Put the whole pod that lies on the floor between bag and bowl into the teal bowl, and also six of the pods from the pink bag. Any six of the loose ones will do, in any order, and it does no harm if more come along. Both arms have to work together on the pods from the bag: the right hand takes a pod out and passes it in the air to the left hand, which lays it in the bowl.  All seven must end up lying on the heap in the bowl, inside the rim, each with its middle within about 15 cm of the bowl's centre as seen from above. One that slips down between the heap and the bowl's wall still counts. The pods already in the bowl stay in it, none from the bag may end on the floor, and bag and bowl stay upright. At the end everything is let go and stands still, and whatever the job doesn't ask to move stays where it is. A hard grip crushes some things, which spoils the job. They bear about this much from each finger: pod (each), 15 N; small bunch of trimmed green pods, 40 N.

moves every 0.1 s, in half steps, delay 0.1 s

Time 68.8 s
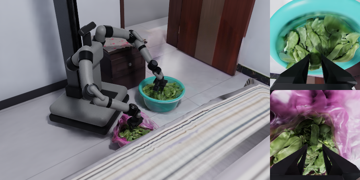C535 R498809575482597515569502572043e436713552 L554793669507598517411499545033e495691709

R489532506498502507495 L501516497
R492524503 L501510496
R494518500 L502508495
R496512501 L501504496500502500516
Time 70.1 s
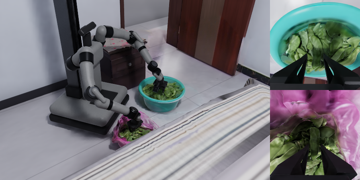C535 R497815577479597515570504571034e437717554 L554793667508599514411501545047e495692709

R494510500500502500495 L482436498
R496512501501502502508 L478436493
R496512501 L481448494
R496510501 L487460498
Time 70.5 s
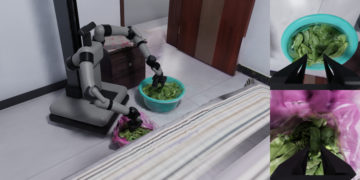C535 R497815576479597515570504571032e437717554 L551779664509599514411501546047e493684711

R496510501 L489482506
R496510501 L493496509
R496510501 L493502509
R496510501 L495502508
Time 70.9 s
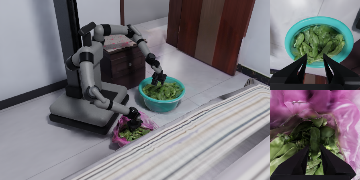C535 R497815576479597516570504571032e437717554 L551775663509599514411502546047e492681712

R497510503 L495502508
R496510501 L495502508
R496510501 L496502506
R496510501
R496510501
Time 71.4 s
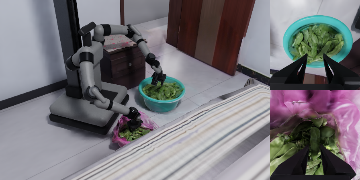C535 R497815576479597516570504571032e437717554 L550776664508599515411501545047e492681712

R496510501
R497510503
R496510501
R496510501
R496510501
R496510501
R496510501
R496510501
R497510503
R496510501
R498506501494500496514
R500502500488498490505
R500504500486500486500
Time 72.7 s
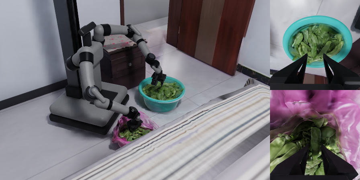C535 R496815576481597512570505571038e436717554 L550776664508599515411500545047e492681712

R501506504488500485500
R498506501493500492496
R497506499
R498504501500500500495
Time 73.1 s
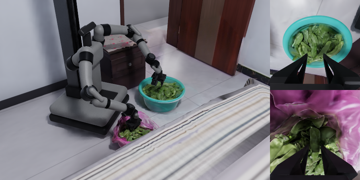C535 R497815577489599506570504571034e433715552 L550776664508599515411500545047e492681712

R496504499
R496506499
R497506499
R498504501500500500495
R496504499500500500495
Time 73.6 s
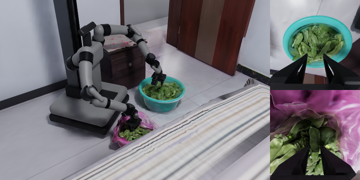C535 R497815577489599506570504572032e433715552 L550776664508599515411500545047e492681712

R496504499500500500495
R499504503500500500508
R499504503
R498504501
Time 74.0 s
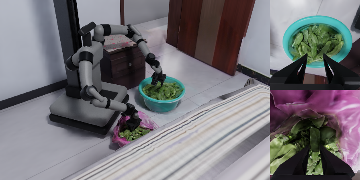C535 R497815577489599506570504572030e433715552 L550776664508599515411500545047e492681712

R498504501
R498504501
R498504501
R497504499
R497504499
R498504501
R498504501
R497504499
R497504499
R498504501
R498504501
R497504499
R498504501
R498504501
R497504499
R498504501
R498504501
R497504499
R498502501
R500500500
R500498500
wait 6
R500496500
R501494502
R500490500
R497488499
R497488499
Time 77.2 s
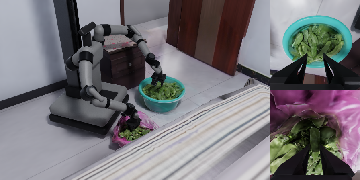C535 R497815577489599505570504572029e433715552 L550776664508599515411500545047e492681712

R499488498501502502495
R502490499501502502495
R501492497499500503495
R501492497
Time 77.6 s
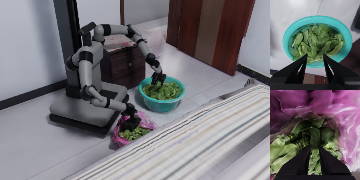C535 R497814577489599506570503571023e432714551 L550776664508599515411500545047e492681712

R501494497
R499494498
R499496498
hold
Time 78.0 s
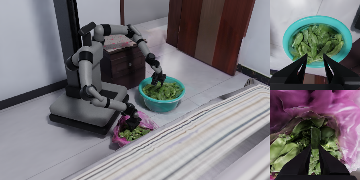C535 R497813576488599506570504571021e433714551 L550776664508599515411500545047e492681712

hold
hold
hold
R514486491501502496522
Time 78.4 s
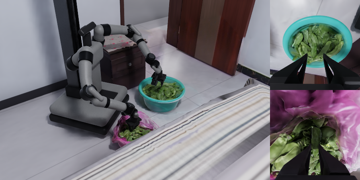C535 R496813576488599505570505571021e433713551 L550776664508599515411500545047e492681712

R525474480501502491522
R528472479500502489512
R523478481500502489500
R511490496504500492500
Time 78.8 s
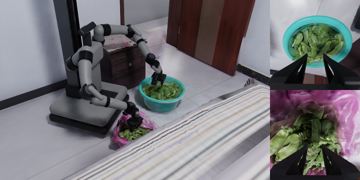C535 R500809572492600504571503570042e432711550 L550776664508599515411500545047e492681712

R505496502505500496500
R506498504
R508498504
R506500504
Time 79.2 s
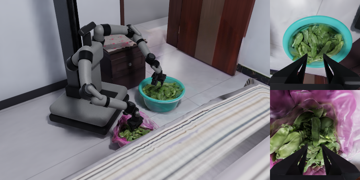C535 R501808572493600505571502570042e432711550 L550776664508599515411500545047e492681712

R504500505
R503500503
hold
hold
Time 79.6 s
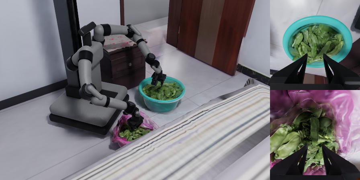C535 R501808573494600506571500570042e432711550 L550776664508599515411500545047e492681712

hold
hold
R484504514500500500495
R468508529500500500495
R457514539
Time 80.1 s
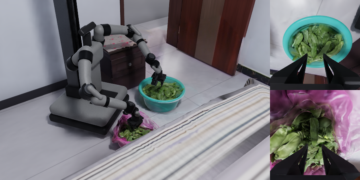C535 R500808574495600506571500570039e431711550 L550776664508599515411500545047e492681712

R457518535
R472524521500502500500
R484530508
R491526503
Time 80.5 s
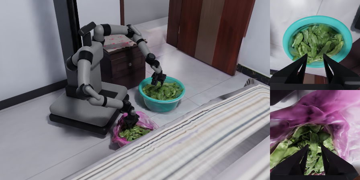C535 R494811580495600507572499570037e428711549 L550776664508599515411500545047e492681712

R494520502
R498514505
R498512505
R496510501
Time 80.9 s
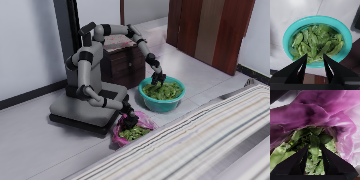C535 R493814580495600507572499570037e428713549 L550776664508599515411500545047e492681712

R496510499
R495510498498500501495
R496508499498498501495
R496508499498498501495
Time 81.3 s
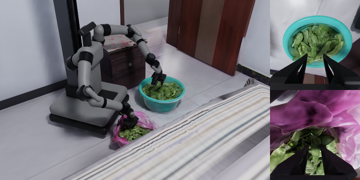C535 R493815580495600507572499570034e428713550 L550776664508599515411500545047e492681712

R494508500
R494508502500500500495
R494508502
R494506500
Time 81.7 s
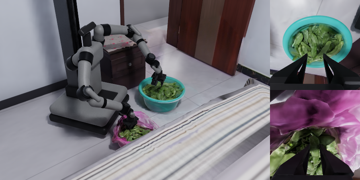C535 R493816580495600507572499570028e428713550 L550776664508599515411500545047e492681712

R494506500
R494506500498500501495
R496506499498500501495
R496504501500500500495
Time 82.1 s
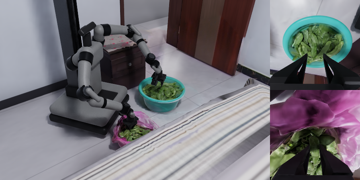C535 R493816580495600507572499570026e428714550 L550776664508599515411500545047e492681712

R494504500500500500508
R496504499
R496504501
R496504501
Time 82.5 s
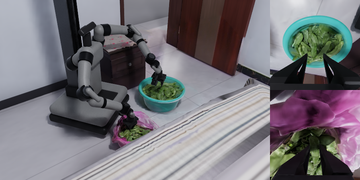C535 R493816580496600507572499570026e428713549 L550776664508599515411500545047e492681713

R496504501
R496504501
R496504501
R496504501
R496504499
R496504499
R496504501
R496504501
R496504501
R496504501
R496504501
R496504501
R496486499 L488486479489506510500
R496468499 L478472457478514521500
R498444494 L472460442467516525500
R505426492 L470462441465516528500
R512410485508510493500 L465466445464518528500
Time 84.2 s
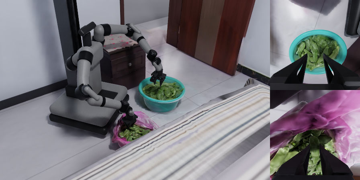C535 R492810581496600508572497570026e426709548 L545769655495600497415497553047e491680715

R516402486520518486500 L464468443463518526500
R523402481534528477500 L468466448462514525500
R529400485544532473500 L469466445462514525500
R524404489549532476500 L468468441460514523500
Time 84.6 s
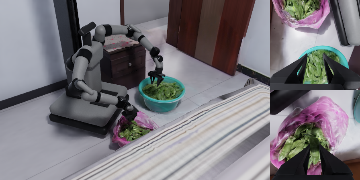C535 R496792580510596527579476556026e418699545 L538761641475593472424499565047e491682717

R523408492552532479500 L467472440459514521500
R521418494554530480500 L464474437458514520500
R519428493555528482500 L463474435458512520500
R516444490554526484500 L460476425456514520500
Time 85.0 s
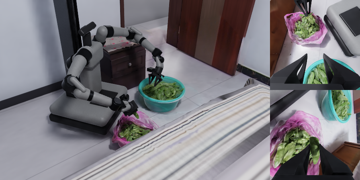C535 R500775580530579553582450528026e411693543 L533754631461579453429507570047e492688718

R517448494556526484500 L459478423454514519500
R518452496559522487500 L459484423454512519500
R516454496562520488500 L458486422454510519500
R521452494562518488500 L460486419454508519500
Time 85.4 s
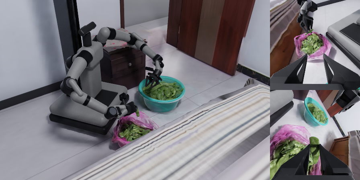C535 R503764578550545574577438485026e409697543 L524748615446552434435523572047e495700714

R520452501564512487500 L459484417451506518500
R517458500557508488500 L459482417450504516500
R512464504552502490500 L460482419450502516500
R509472507540500494500 L469484433460500513500
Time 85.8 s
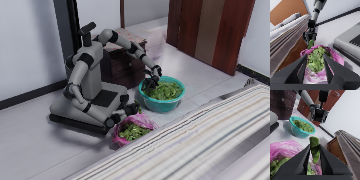C535 R507755577561506579569446451026e411707544 L516745599438522425435539565047e496715706

R508478504528498494500 L477488449470500511500
R501486504511496496500 L490492474485498506500
R499494504 L498496490494498502500
R501492504 L503498497
